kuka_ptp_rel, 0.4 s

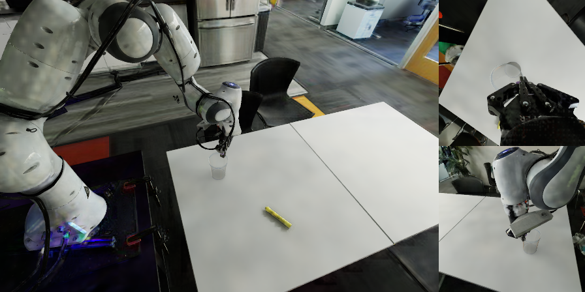R joints 22 45 -4 -110 0 148 68, 547 163 106, -11 -8 -99, 77 63 -14, 5. Camera 295 -441 849, 25 64 -72, 94 -35 1

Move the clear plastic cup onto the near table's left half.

PTP_REL {A1 -0.15, A2 0.07, A3 0.12, A4 0.07, A5 -0.16, A6 -0.01, A7 0.07}
GRIP(0.0)
